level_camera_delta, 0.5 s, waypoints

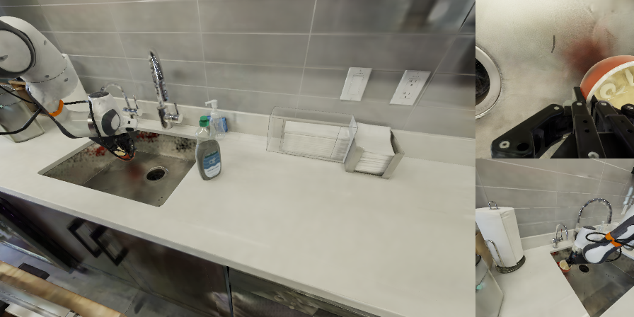R -558 585 796, -7 98 17, -86 -15 49, 7. Camera 482, -1 61 79, 100 2 0

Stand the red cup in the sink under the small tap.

R495520506500499499494
